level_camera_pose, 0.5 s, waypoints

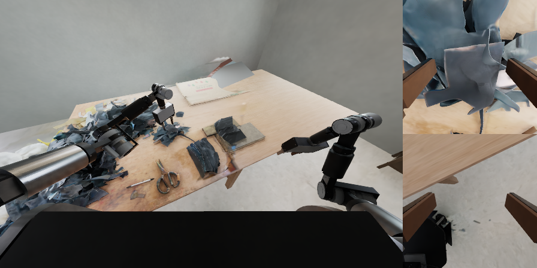R 479 554 344, -1 97 24, 100 2 -2, 74. L -252 595 613, 0 100 0, 58 0 82, 74. Base. Camera 656, 0 75 67, 100 0 0
R620638336499597524600502498074 L437649403500600500558500582074 B500500500

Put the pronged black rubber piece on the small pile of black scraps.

L437641403500600500557500582074
